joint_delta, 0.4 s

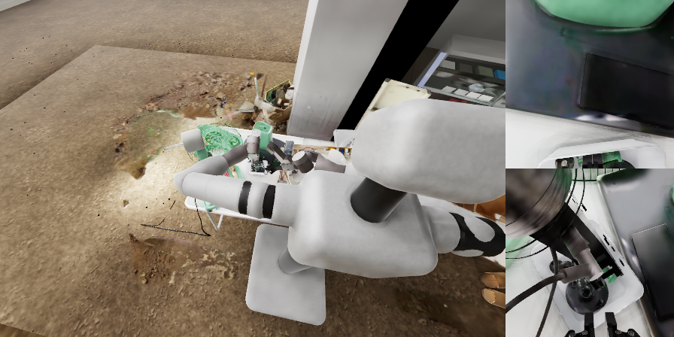R joints 52 3 -89 -75 60 38 -10, 383 227 45, 25 61 -75, 91 -41 -3, 10. L joints -29 59 52 -101 -112 40 50, 420 294 21, 33 -7 -94, 6 -99 10, 0. Camera -181 208 891, 54 10 -84, 18 -98 0

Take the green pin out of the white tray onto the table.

R499501499500500500500499 L495490501495489499519500
